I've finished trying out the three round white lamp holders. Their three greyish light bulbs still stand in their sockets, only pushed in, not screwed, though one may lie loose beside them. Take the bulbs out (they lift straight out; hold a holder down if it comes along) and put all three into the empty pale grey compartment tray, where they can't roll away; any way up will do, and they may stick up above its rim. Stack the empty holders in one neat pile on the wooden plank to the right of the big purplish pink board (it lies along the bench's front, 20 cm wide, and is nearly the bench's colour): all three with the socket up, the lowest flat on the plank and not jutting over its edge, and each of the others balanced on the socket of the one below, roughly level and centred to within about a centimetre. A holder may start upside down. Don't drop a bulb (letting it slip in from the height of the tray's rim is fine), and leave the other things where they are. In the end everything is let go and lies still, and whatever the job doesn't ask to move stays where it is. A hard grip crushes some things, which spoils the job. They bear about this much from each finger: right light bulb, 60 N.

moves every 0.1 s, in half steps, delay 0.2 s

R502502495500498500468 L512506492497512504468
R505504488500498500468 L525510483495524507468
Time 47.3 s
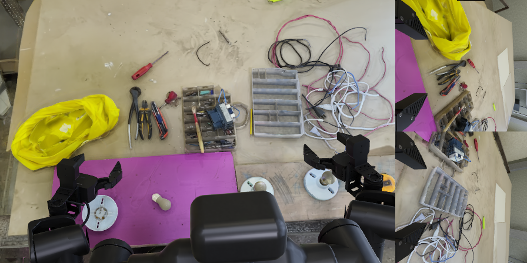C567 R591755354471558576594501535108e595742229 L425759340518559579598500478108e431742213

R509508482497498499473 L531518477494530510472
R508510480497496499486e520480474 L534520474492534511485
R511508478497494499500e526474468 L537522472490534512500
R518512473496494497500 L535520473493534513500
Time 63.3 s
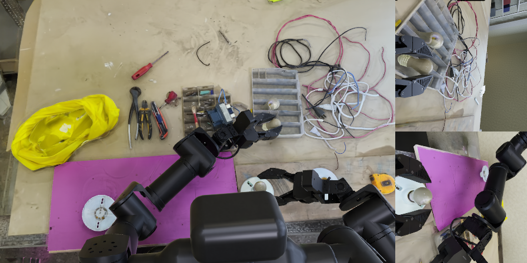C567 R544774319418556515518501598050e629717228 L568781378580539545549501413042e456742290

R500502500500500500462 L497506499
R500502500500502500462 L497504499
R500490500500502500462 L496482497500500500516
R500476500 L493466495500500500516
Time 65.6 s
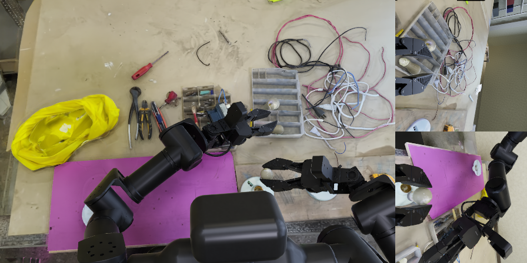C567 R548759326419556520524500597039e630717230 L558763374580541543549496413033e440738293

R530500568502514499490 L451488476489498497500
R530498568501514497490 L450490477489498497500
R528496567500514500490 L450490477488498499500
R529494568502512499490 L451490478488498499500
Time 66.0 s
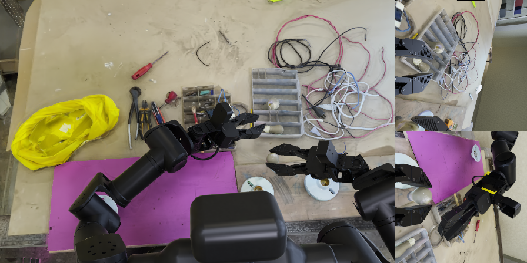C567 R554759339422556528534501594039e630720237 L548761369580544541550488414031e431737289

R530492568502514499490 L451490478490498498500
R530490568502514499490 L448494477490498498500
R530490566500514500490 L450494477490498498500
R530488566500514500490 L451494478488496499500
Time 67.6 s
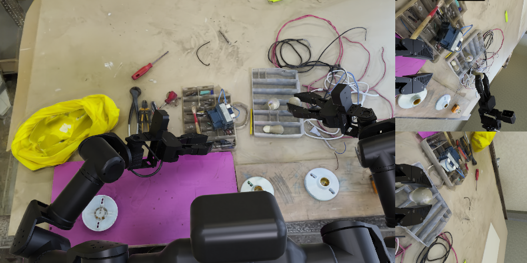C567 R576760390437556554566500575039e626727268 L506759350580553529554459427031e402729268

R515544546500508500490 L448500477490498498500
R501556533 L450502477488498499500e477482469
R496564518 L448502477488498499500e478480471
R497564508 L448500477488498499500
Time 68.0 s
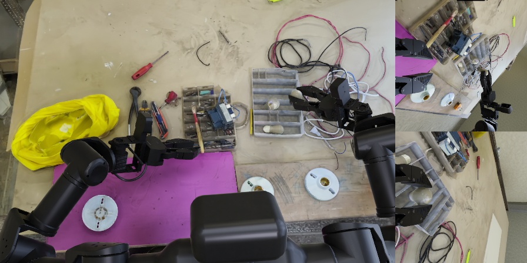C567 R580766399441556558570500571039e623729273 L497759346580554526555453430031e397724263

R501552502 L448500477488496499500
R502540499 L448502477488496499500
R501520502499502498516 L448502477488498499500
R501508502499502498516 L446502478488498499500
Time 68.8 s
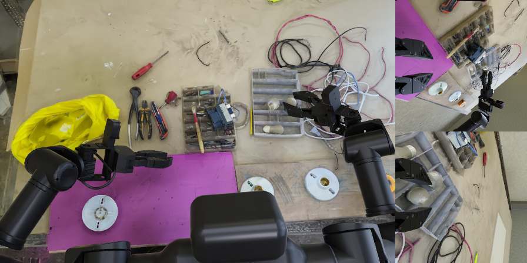C567 R579781401441556559571501570052e619732275 L475758336580557519556441442031e386708253

R509438495502500499511 L446504478488496499500e488468481
R509434491502500499505 L447502476488498499500
R501442477501496497505 L447502476487498500500
R494454463499490494505e518488479 L448502477487496500500
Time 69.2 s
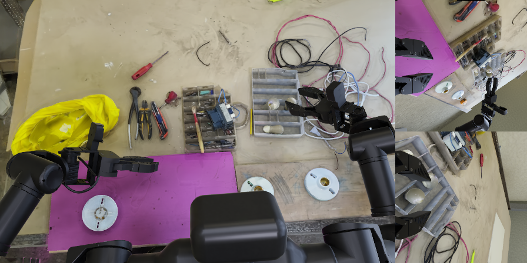C567 R580774400441556558571501570066e621731274 L465758332580557516556436447031e383701249

R481480447498484492500e516490474 L448502477488496499500
R479498441498482492500 L448502477488498499500
R476512436496482493500 L449502479487498497500
R477510438498482492500 L447500480488496499500
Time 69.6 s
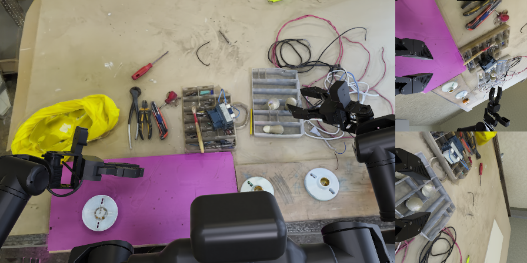C567 R578765392439559553565499576071e625728270 L453758327581558511556431455031e382698245

R474512437498480492500 L446502478488496499500
R476512436497480490500 L449498479490496498500
R476512436497482490500 L449502479488496499500
R474510437498482492500 L450502477487496497500
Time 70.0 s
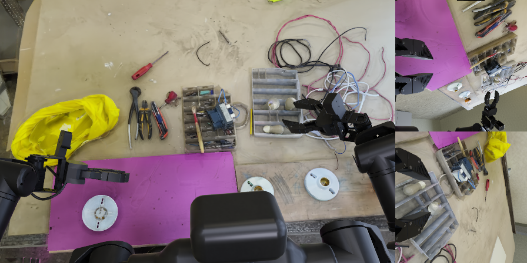C567 R573767381436562545556498583072e629725265 L444758323581558508556427461031e382698243

R473512435496480493500 L448504477487498497500
R473512435495480491500 L448506477488498499500
R474510437497480490500 L448512477488496499500
R474510437498480492500 L451514478488496499500
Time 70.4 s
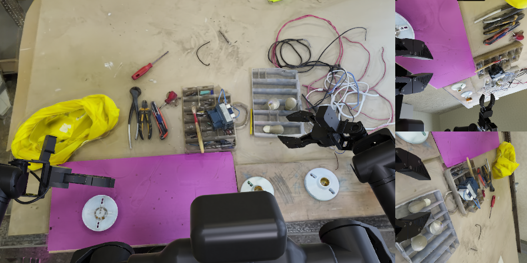C567 R567769366434567534543497590072e632721259 L432758317582557504556423469031e382697241

R476512436498480492500 L451518478488498499500
R475512434496482493500 L451518478488498499500
R473510435495482491500 L451524476487496500500
R473510435497480490500 L454528476488498499500
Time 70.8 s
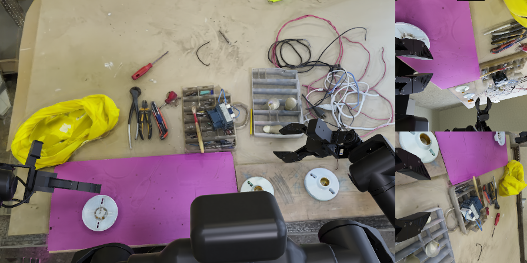C567 R562771354434572523530496595072e635718256 L422761313582557501555420476031e382694242

R473510435498480492500 L455530478488498499500
R472512433496480493500e506490490 L454532476488498499500
R472512433496480493500 L456536476488498499500
R470512434496480493500 L458540475488498499500
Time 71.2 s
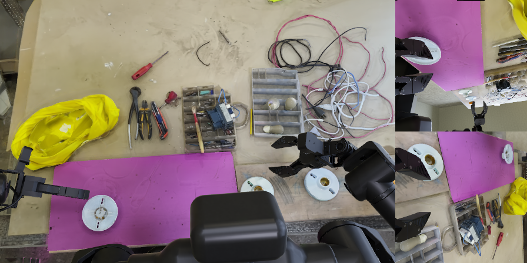C567 R556773341436576513517497599072e637714254 L413765309583556498555418482031e381692245

R483508459497488495500 L473526482491498500500
R486506464497490495500 L476524483492498502500
R484506461497488495500 L477524487493498499500
R481506458498486496500 L473528482491500500500
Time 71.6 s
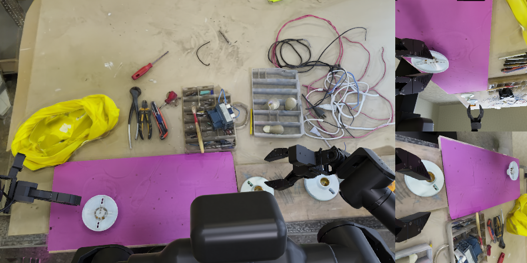C567 R552775331439579505506498600072e638712253 L406771306583556495555417488031e381687251

R492504475499492498500 L481522481492500502500
R493504479499494498500 L486516482e502500512
R492504480498494496500 L487514489
R491504478498494496500 L486514491496500500500
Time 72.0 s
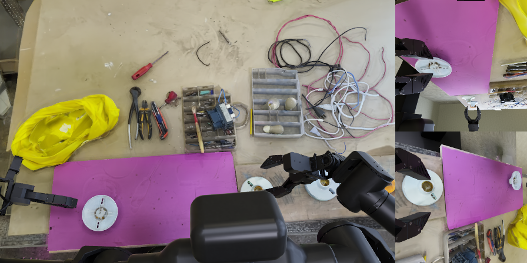C567 R549776325440580500499499600072e639710254 L402774305583555494555417491031e381683258

R492502484501494497500 L490512489
R494502488 L491510491
R495502487499496498500 L492508493
R495502487499494498500 L493508495497500499500
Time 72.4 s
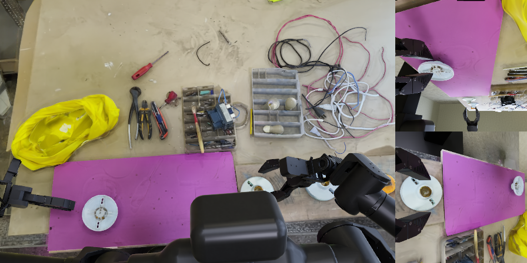C567 R548776321442581498496500600072e640709255 L399777303583555493555417493031e381683261

R495502487 L493508495
R495500491 L495506496
R497500495 L498504496
hold
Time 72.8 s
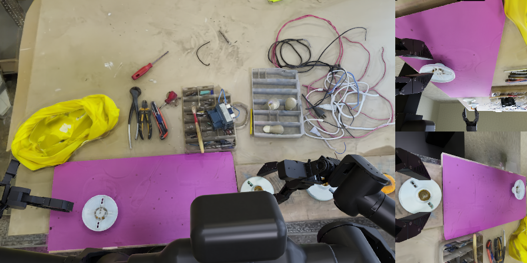C567 R547777319442582496493500600072e640709255 L398778302583555493555416494031e382684263

hold
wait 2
R495512498500498500492 L517512498
R490524498500498500492 L533522494
R491528500499500498494 L542526490
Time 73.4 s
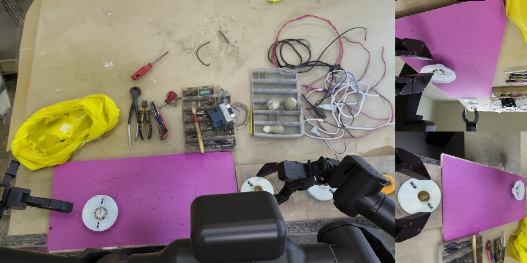C567 R547777318442582496493500600071e640709255 L398779302583555493555417494031e382684264

R494528501 L540524491
R496524502 L535520493
R501520502 L529518496
R501512502500500500460 L516510496497500499469
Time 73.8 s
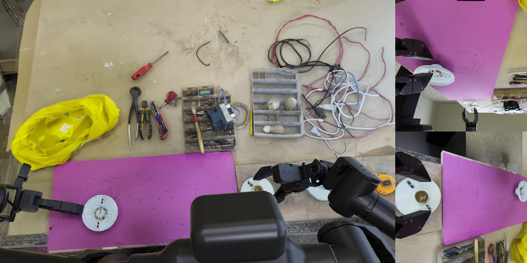C567 R545782318443582495492500600065e639710257 L405784301583555493555417494031e382685263

R501504502500500500460 L505502497497500499470
R499500503501500502460 L502500499500500500479
R499500503500502500463 L501500497500500500492
R501502502500502500463 L500500500500500500492
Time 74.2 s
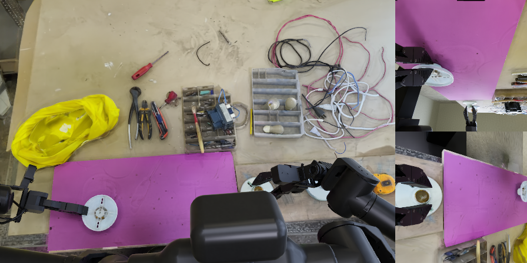C567 R545784318443582495492500600038e639711257 L408785301583555493554416494009e382685263

R500500500500500500463 L500500500500500500492
R500488500 L500486500
R501476502 L500470500
R500456500 L502448504
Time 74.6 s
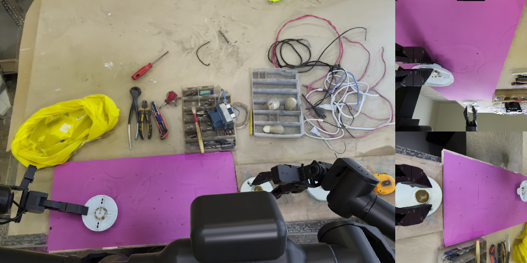C567 R545784318443582495492500600038e639711257 L408785301583555492555416495009e382685262

R499444498 L504432507
R499436498 L508426516
R498436501 L511424526508498498492
R498462501 L506452520506500499492
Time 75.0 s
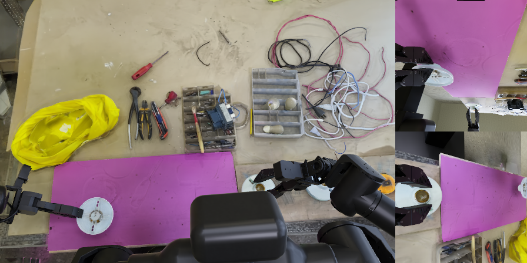C567 R545775318443582495493501600038e640709257 L407776298583555490555417497009e381688250

R498486501 L504484507
hold
hold
hold
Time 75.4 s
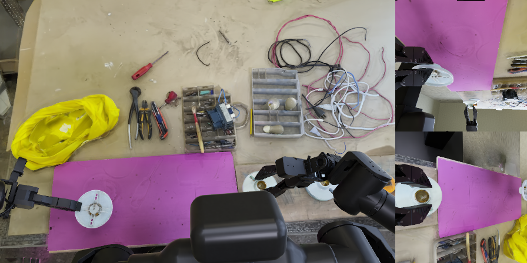C567 R545769318443582496492500600038e641708257 L408768301583555492555417494009e381693243

R518500500498502501490 L522498504501498497492
R536500504498506501490 L543496509500498496492
R552502509500512500490 L557494515501498493492
R556502509500512500490 L562494515501498493492
R561502509500512500490 L565494513501498493492
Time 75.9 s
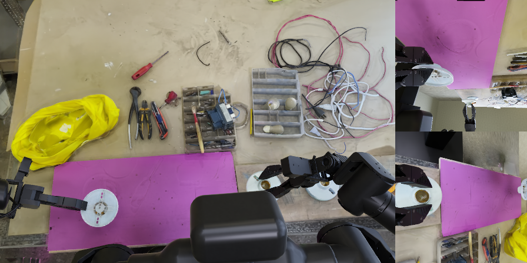C567 R548768318443582496494500600038e641707254 L413768302584554493553416495009e382693243

R562502511499512498490 L566494515501498493492
R561502509499512498490 L567494517501498493492
R562502511500512500490 L566494515501498493492
R562502511500512500490 L566494515501498493492e498496514
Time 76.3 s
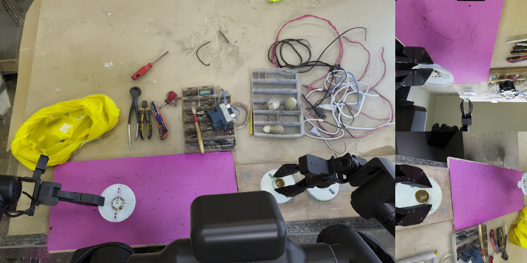C567 R561768320443582501502500600038e639708242 L428767305587549495549413496009e382696243

R562502511500512500490 L566494515501498493492e498490517
R561502509500512500490 L562500511499500494492
R562502511499512498490 L565498512499498494492
R562500511499512498490 L564496514499498494492
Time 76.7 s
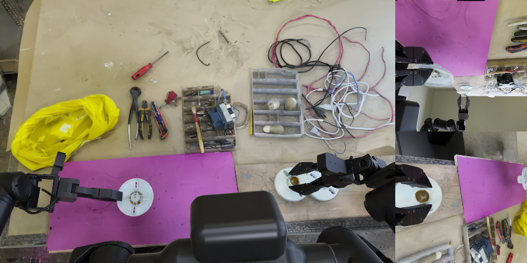C567 R572768322442582505509500600038e637708235 L441766309590544498544410497009e382697245

R562500511500512500490 L566494515501498493492
R561502509500512500490 L566494515501498493492
R561502509500512500490 L567492517501498493492
R561500509500512500490 L567492517501498493492
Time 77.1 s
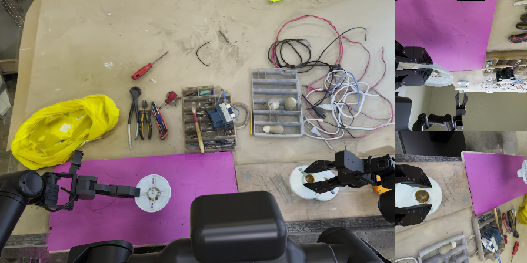C567 R584768324443582509516500599038e635708231 L455765312592540499540408499009e383701247

R561500509500512500490 L568492514501498493492
R554508508500510500490 L568494514500498491492
R548516506500510500490 L567494517502498490492
R527528504500506500490 L567492517503498492492
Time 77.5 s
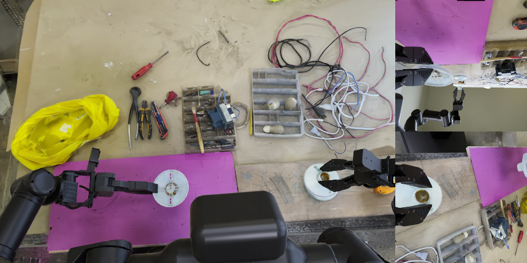C567 R596768326444582513523500597038e634709228 L468764315593535501535407500009e386709248

R510538502 L567492517501498493492
R500532500 L566492515501498493492
R502524499 L568492514501498493492
R501512502500500500521 L568492514501498493492
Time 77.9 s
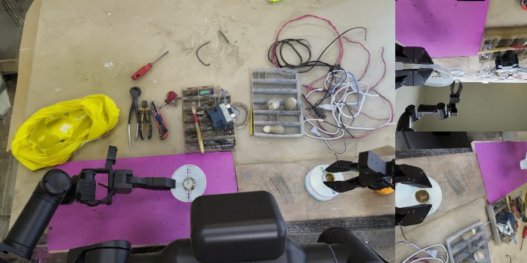C567 R601773326445582515526500596038e633709228 L482763318595530503530405500009e391718249

R501504502500502500521 L568492514500498491492
R502500504500502500518 L567492517500498491492
R501500502500500500508 L567492517501498493492
R501484502500500500513 L562492515501498493492
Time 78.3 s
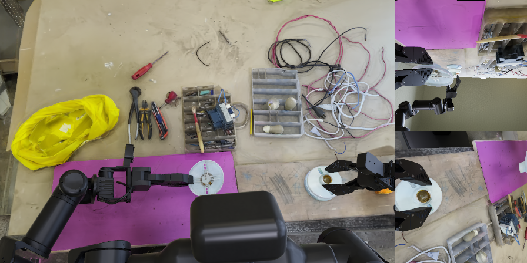C567 R601776326445582515527501596052e633710228 L496762321597525505525403500009e396726251

R501472502500500500511 L553492511501498493492
R499468503502500499508 L543496509
R500482500 L525498505
R499484498 L520496503501500497492
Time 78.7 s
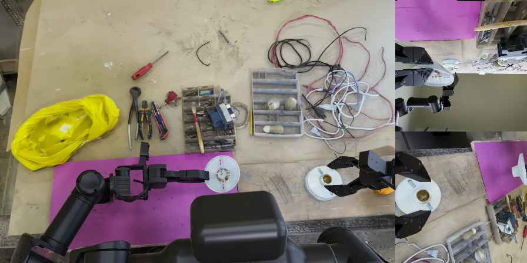C567 R601772327445582515527500596066e634709228 L507761324598521507521402501009e402733253

R501482497 L522496507
R500480500 L521498505501498497492
R500484500 L516496505
R499486498 L514498502
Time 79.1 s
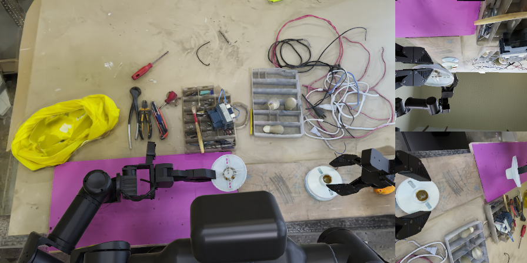C567 R601768327445582515527500596067e634709228 L512761325598520507520402500009e405735254

R499488498 L514498502
R499488498 L515498503499500498492
R499488498 L513496504
R499492498 L509498504
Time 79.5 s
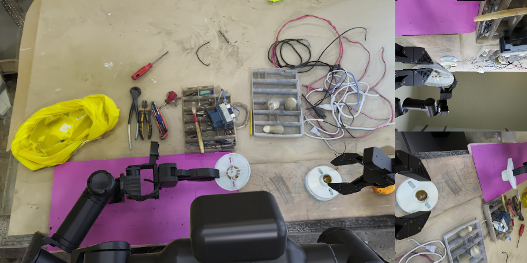C567 R601765327445582516527500596067e634708227 L514761325598519508519402501009e407736254

L505498504
hold
hold
hold
